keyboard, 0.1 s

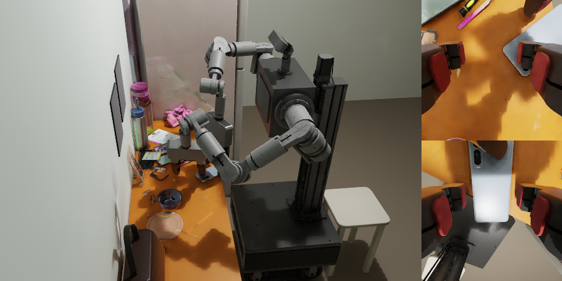R 22 1244 1572, -6 100 -4, -54 0 84, 106. L -108 1238 1536, 0 89 46, 99 5 -10, 106. Camera 1273, 0 56 83, 100 0 0

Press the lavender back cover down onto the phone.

R> a1 r6 x1 L> d1 s1 x1
